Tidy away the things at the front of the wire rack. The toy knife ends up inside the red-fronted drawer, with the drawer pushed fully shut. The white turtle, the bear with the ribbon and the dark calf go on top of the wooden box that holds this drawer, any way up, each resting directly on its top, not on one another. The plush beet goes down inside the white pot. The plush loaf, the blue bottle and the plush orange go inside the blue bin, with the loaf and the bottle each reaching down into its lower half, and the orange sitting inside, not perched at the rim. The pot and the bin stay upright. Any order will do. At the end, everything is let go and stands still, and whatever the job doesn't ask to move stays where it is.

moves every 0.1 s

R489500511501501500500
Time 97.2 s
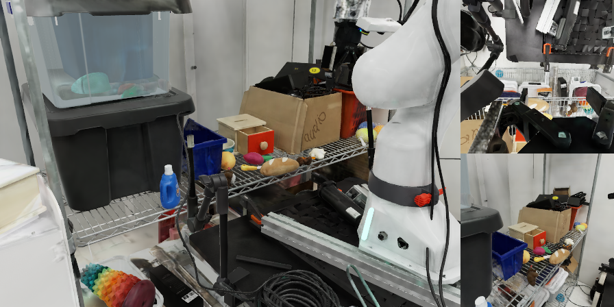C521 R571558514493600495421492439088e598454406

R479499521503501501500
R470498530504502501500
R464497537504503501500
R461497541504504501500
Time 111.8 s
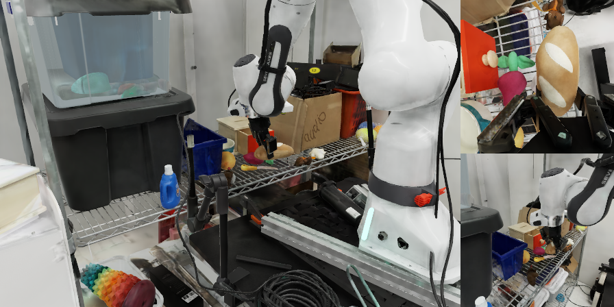C521 R526621564522594528541517410050e549476477

R459444512497507517490
R456447514497507518490
R452451519497507518490
R450454522496506519490
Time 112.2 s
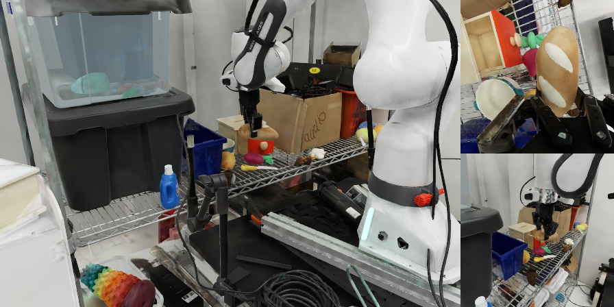C521 R512603567505597523530521407050e557469474

R447458525496507520490
R445461528495507520490
R444464531494507521490
R441467533494507521490
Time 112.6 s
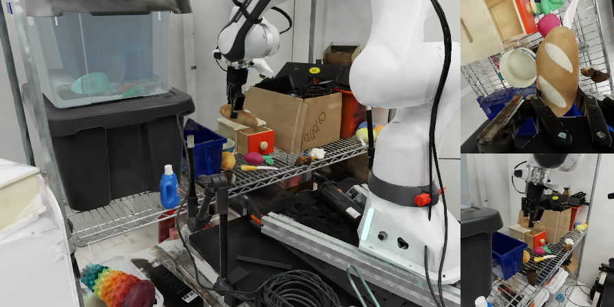C521 R496588572485597518520521404050e561469474

R445475533494506519490
R449485533494506518490
R452492533494506517490
R466501528495504512490
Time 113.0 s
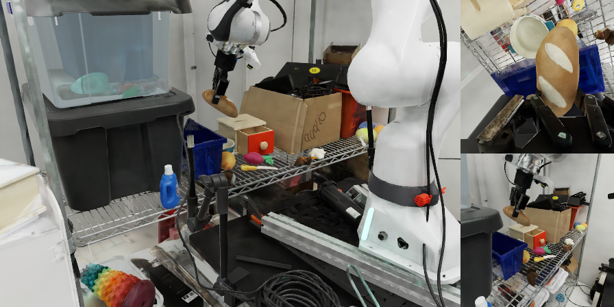C521 R481579578469594514511518402050e562471478

R466504529495504511490
R463504530494504513490
R456501532494505515490
R466504528495504511490
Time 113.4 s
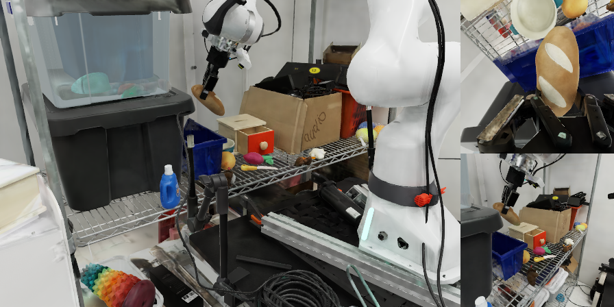C521 R471576582458590510507514401050e561477483

R465509529495504512490
R465513529494504512490
R464515529494504513490
R469517528495504511490
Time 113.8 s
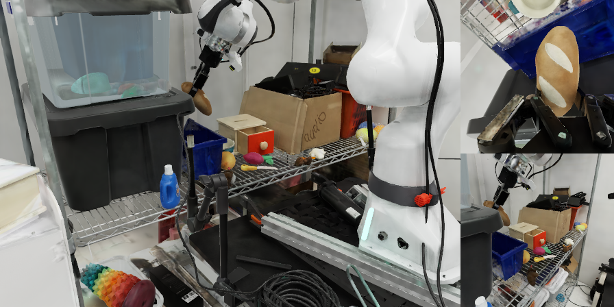C521 R461575586449586507503510401050e559484489

R475521526495504510490
R480523523496504508490
R485524520496503507490
R488523517497503506490
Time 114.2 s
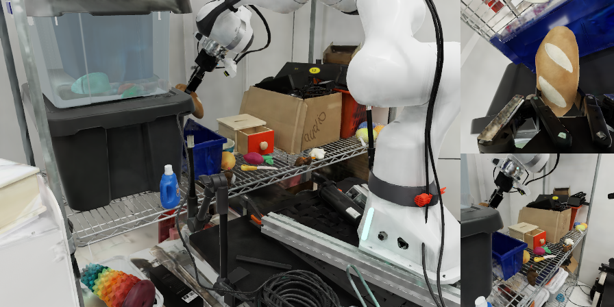C521 R456578589443582505500506400050e558490493

R490522516497502505490
R491521515498502505490
R491520514498502505490
R492521513498502505490
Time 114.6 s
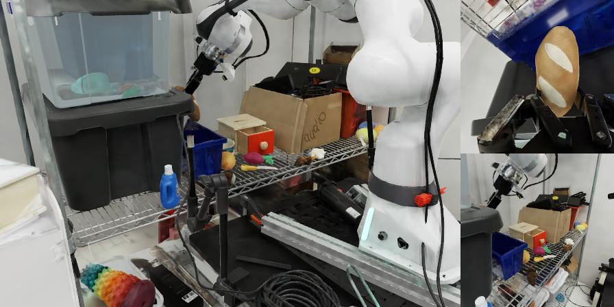C521 R453580590439579504500504400050e558494495

R494520513498503504490
R496518512499503502490
R497516512
R498515511
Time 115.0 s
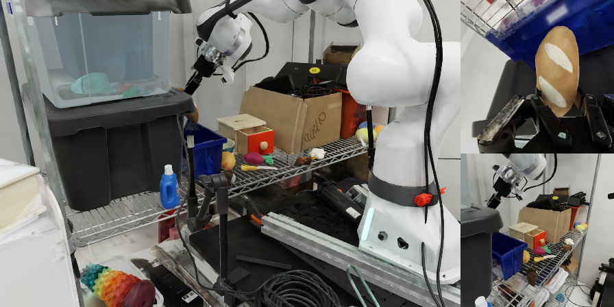C521 R452581591438578503499503400050e558496496

R498514510
R498515509
R499516509
R499515508
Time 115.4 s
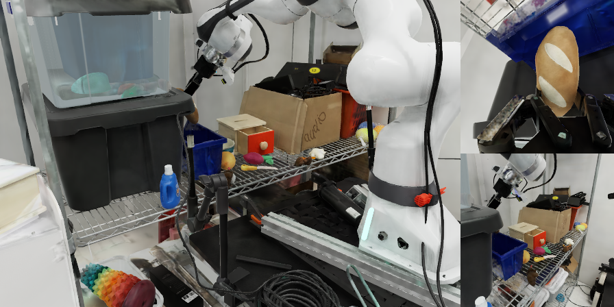C521 R452583592437578503498503400050e558498496

R498511507
R498506506
R498501504
R499498503
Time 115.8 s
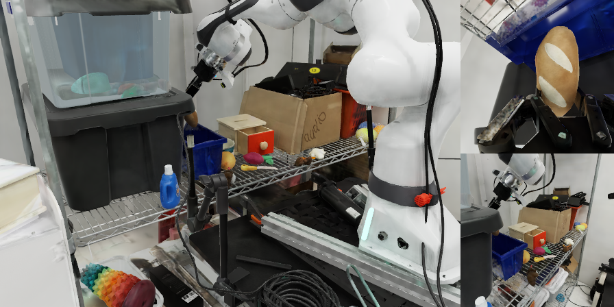C521 R451585593437577503497502400050e557500497

R501498501
R502499501
R504501500
R504501499
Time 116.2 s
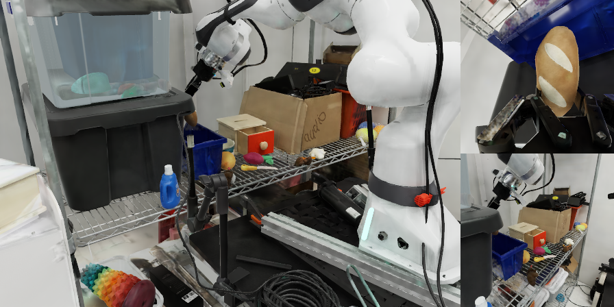C521 R451585594437578504497503400050e556501497

R503500498
R502499498
R502499497
R502499497
R502499498
R502499498
R502500497
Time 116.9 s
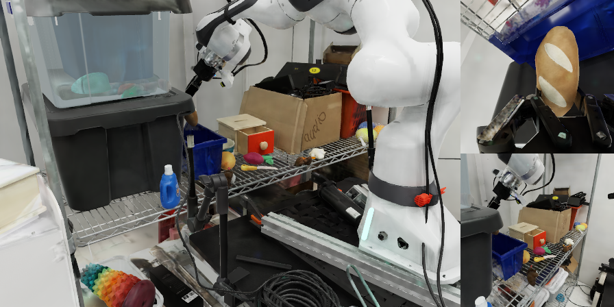C521 R451585594437578505497503400050e556500497

R502500497
R502501497
R502501498
hold
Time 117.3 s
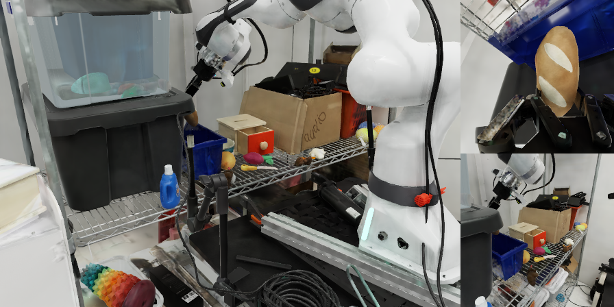C521 R452585593438578504497503400050e556500497

hold
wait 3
R496514501500498501490
R492528501500497501490
R491529502500496501490
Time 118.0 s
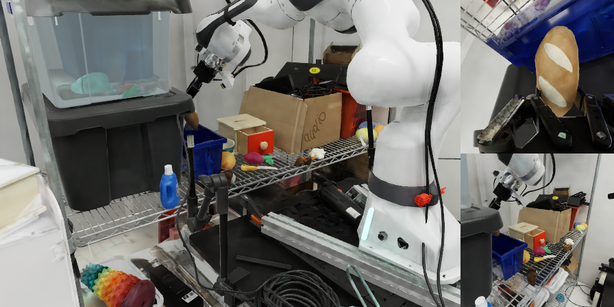C521 R452588593438579503498503400050e556501497

R487538505500497502490
R483543510501498502490
R482535513502498503490
R481537515502498503490
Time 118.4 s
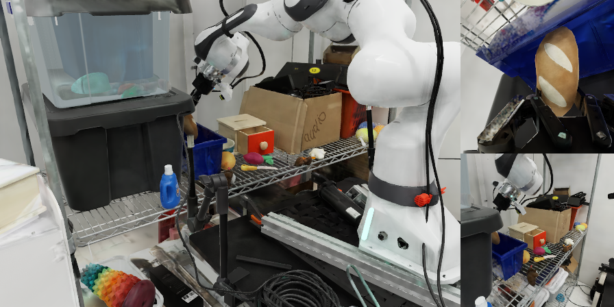C521 R450598591439579501499501400050e554507499

R481536516502499503490
R482535516503499502490
R485527515503499502490
R486524514503499502490
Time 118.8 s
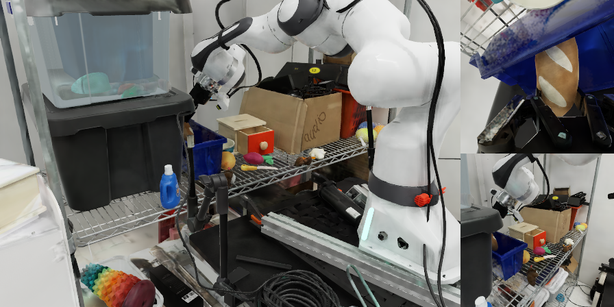C521 R448606592439579501499501400050e551515500

R488521514502499503490
R489520513502499503490
R490519512502499502490
R491519511502498502490
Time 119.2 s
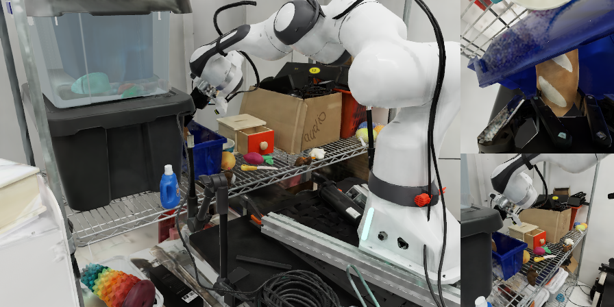C521 R446610594438579502498502400050e549520500

R491517510502498502490
R492516509
R493517508
R494515507
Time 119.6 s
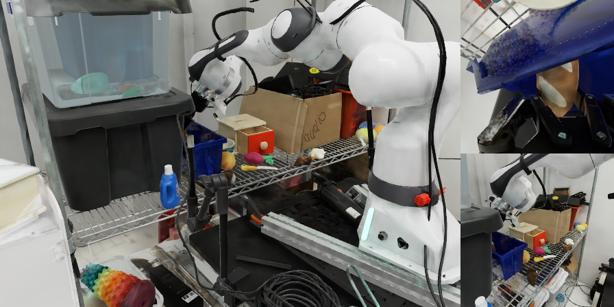C521 R445613595438578503498503400050e548524500

R495512506
R496510505
R497508505
R498507504
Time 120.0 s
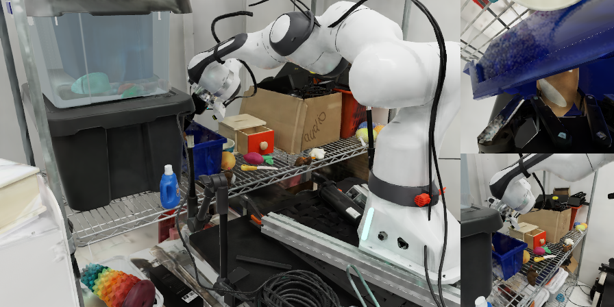C521 R444615594438578502499502400050e547527500

R498504506
R499498510
R500491513
R501489512
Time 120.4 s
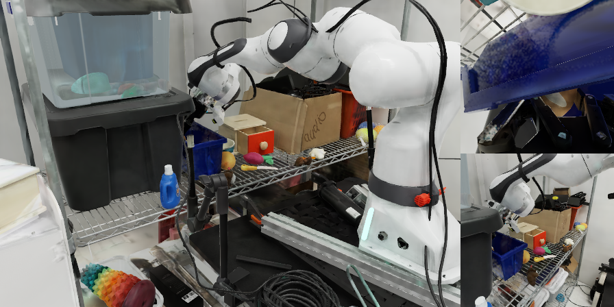C521 R443618595437578501501502400050e546530499

R501490509
R501493505
R500497501
hold
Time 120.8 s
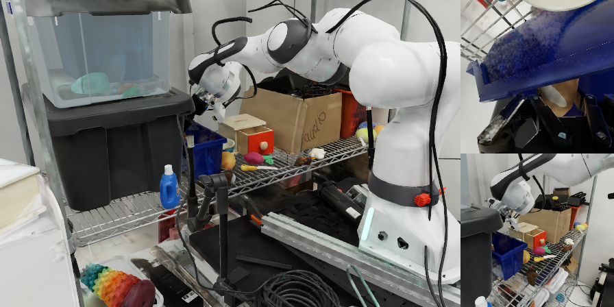C521 R443616597437577503500504400050e546531499

R500501498
R500501498
hold
hold
hold
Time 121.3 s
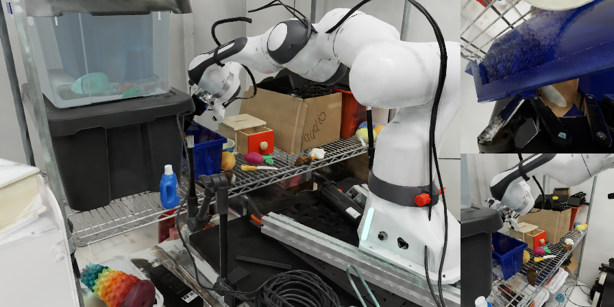C521 R443616597437577502500503400050e546531499

R501500499499500500519
R501499499499500500519
R501499499500500500519
R501499499500500500513
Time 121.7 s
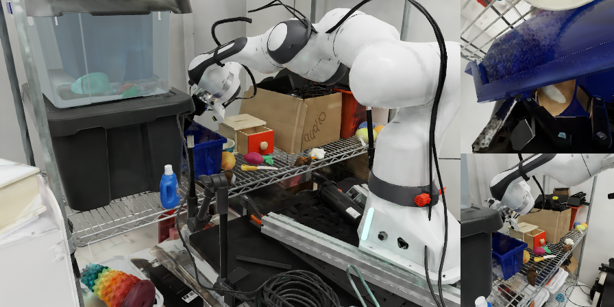C521 R443616597437577502501503400067e546530499

R505485498499501499500
R508472496499502499500
R512460495497505498500
R515452493496508496500
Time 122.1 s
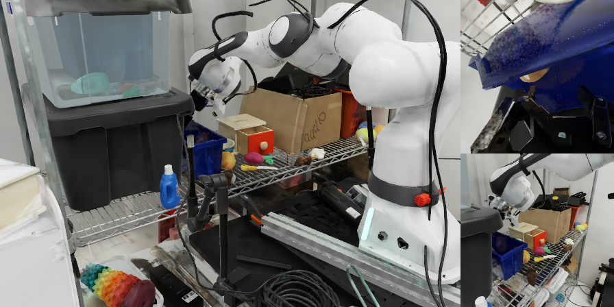C521 R444610597437578502499502400069e547525500

R526457489495511495500
R536465485495512494500
R545477477495513493500
R551486471495514493500
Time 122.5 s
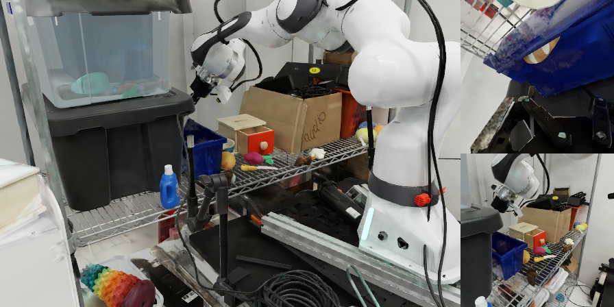C521 R451600596441581505489499401069e551510499

R554490466495514493500
R541492470497511494500
R540491466497511494500
R538489463498512494500
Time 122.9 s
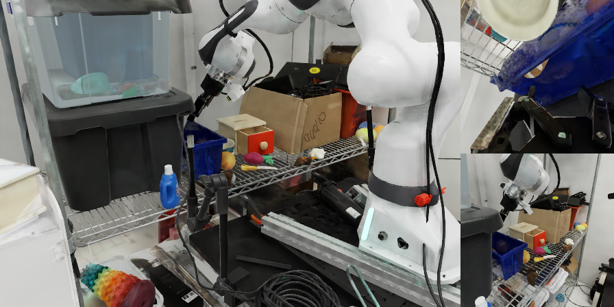C521 R462599590447584508478496402069e556496495

R540488459498513494500
R532488466499510496500
R533487464499511496500
R534487461499512495500
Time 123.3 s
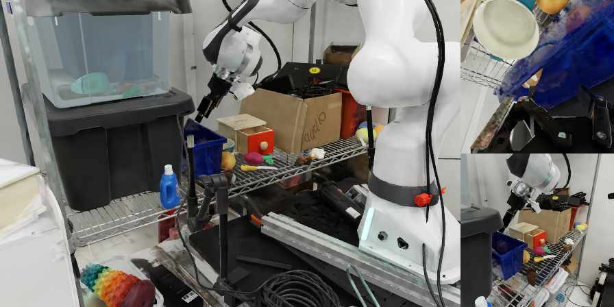C521 R470598583451587511470495405069e558487490

R536487457499514494500
R528488464499511496500
R526486462500511496500
R526485460501512495500
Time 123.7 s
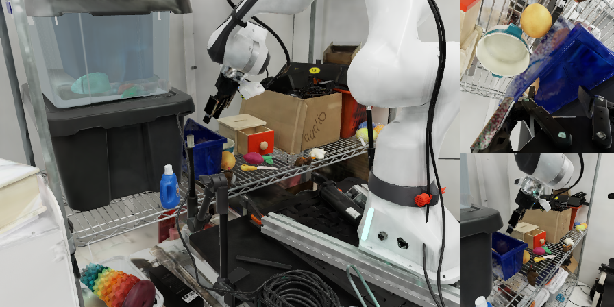C521 R479596573457589514459494409069e560476483

R528485455501514494500
R521486463501511496500
R520485460502511496500
R521484458502512496500
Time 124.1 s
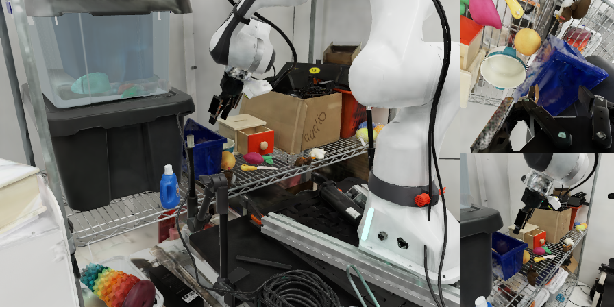C521 R486594564464591517449496414069e560469474

R524485454502513495500
R518486462502510497500
R518485460503510496500
R519484458503511496500
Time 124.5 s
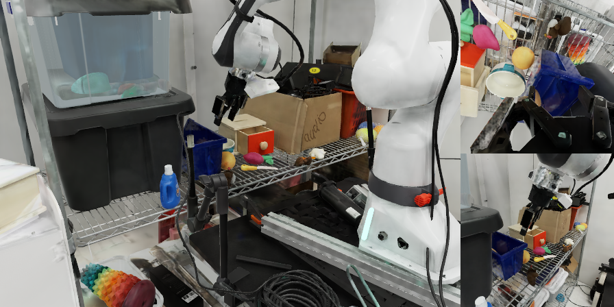C521 R491592554470593521439498421069e559463464

R520485456503512496500
R514486461503509497500
R512486464503508498500
R510487469504507498500
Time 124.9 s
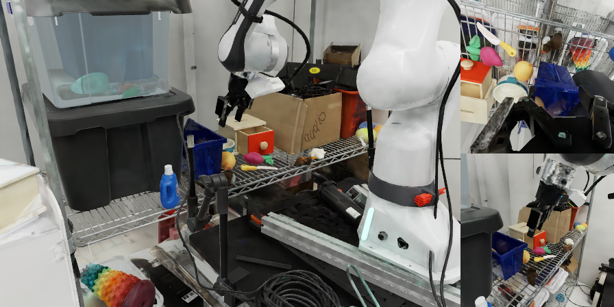C521 R496590544476594524431502427069e560458456

R508489472504506499500
R506490475503505499500
R504491478503504500500
R502491481503503500500
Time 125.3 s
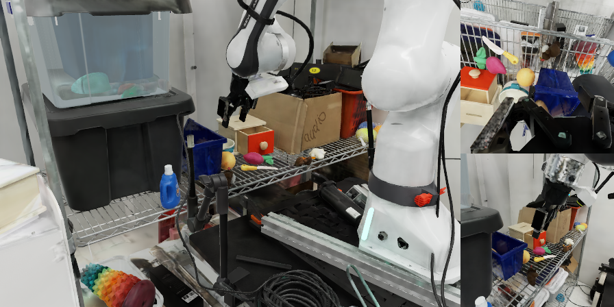C521 R499589538480594527427505432069e562456451

R501491483502503501500
R500492484502502501500
R500492485502502501500
R500493485
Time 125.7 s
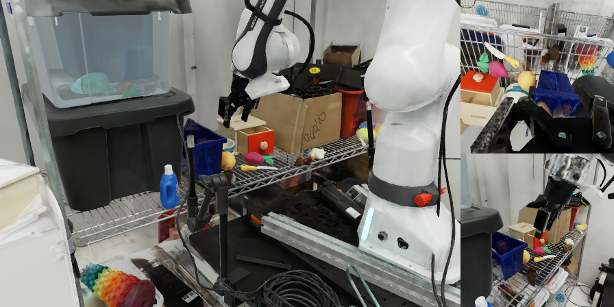C521 R500588536482594528425505434069e564454448

R499493488
R497494490
R496494493
R496495494
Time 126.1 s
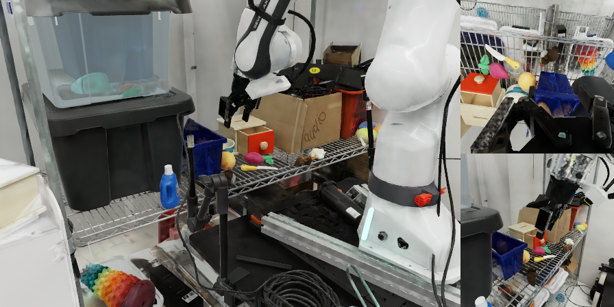C521 R500588534482594529424505435069e565454447

R496495494
R496495494
R497495495
R498496496
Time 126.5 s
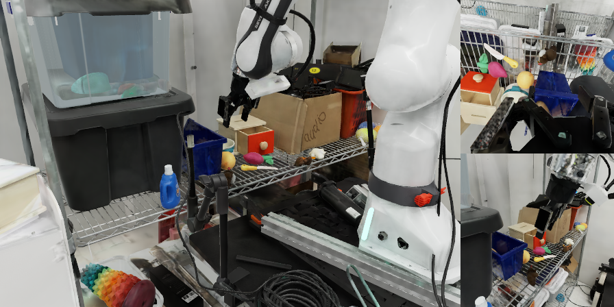C521 R500587533481594529425506434069e565454446

R499498498
hold
hold
hold
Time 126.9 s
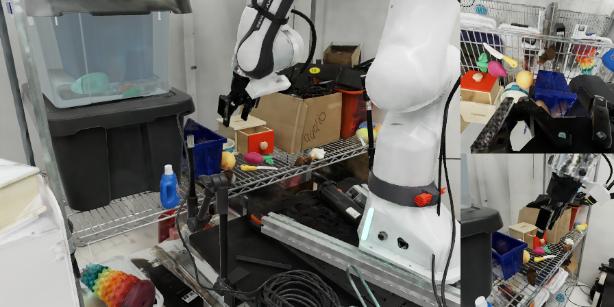C521 R500586532481594530425506434069e566453446

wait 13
R490504500502498500500e494502505
R466512494505492502500e481508513
R434524481507483506500e464516522
R405536460507475510500e448526530
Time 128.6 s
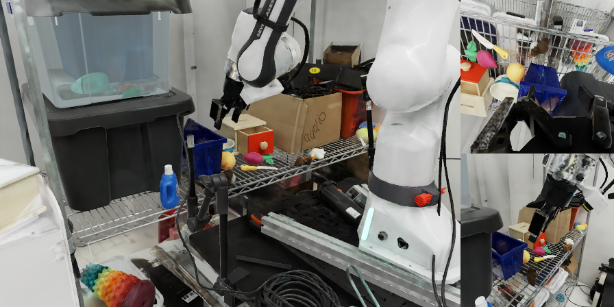C521 R489588529474591533432507427069e561455448

R392546440504471513500e438534534
R398547431501472513500e440537532
R424538443498479511500e452532526
R456523470499488507500e471522517
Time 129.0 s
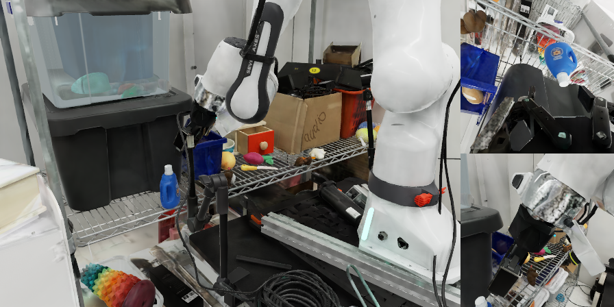C521 R462601507455586524454501411069e547463455

R479509494500495504500
R490500506
R494496507
R496495506
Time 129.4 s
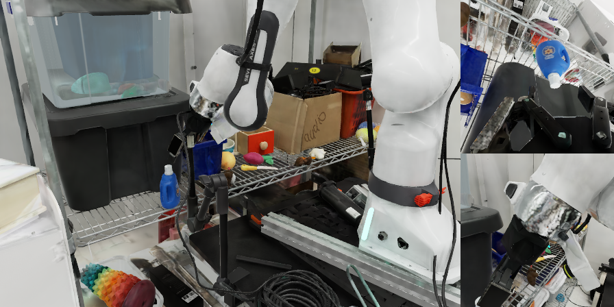C521 R459603506453585522456499410069e543466457

R497496505
R498497505
R499499504
R500500502
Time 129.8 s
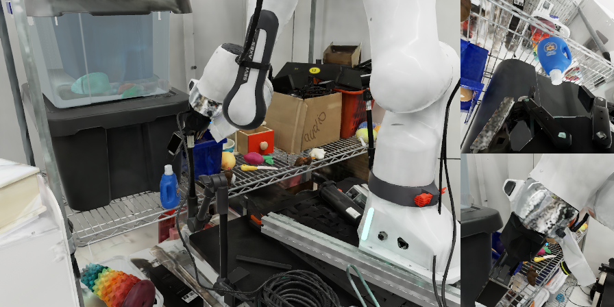C521 R458602507452585523457500410069e544466457

hold
hold
hold
hold
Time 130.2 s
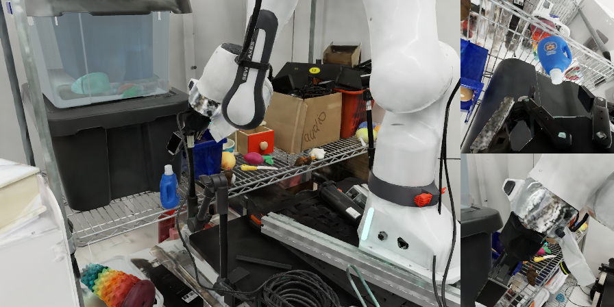C521 R458602507452585523457500410069e544466457

hold
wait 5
R495508500499500499479
R490515499498501498479
R486520499497501498482
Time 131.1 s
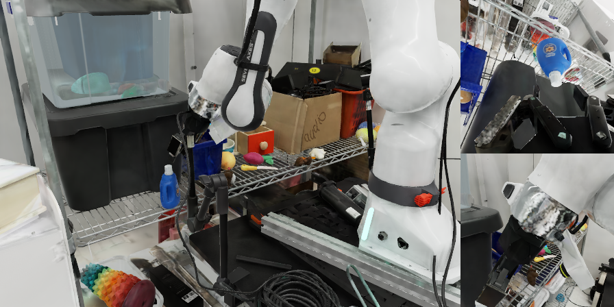C521 R458604506452585522457499410052e543467458

R485520500497501498491
R486519502
R488516505
R490513506
